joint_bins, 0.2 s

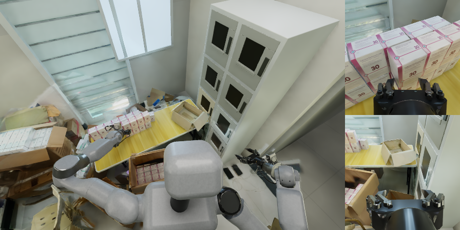R joints -132 51 110 122 49 -33 -53, 300 -445 264, 74 32 -60, 40 -92 0, 88. L joints -40 -28 98 -89 -111 14 -18, 651 378 109, 70 -5 -72, -7 -100 0, 59. Camera -119 21 1212, 63 -3 -77, -8 -100 -2

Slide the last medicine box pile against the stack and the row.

128 128 128 128 128 128 128 255 128 127 128 129 128 128 128 169
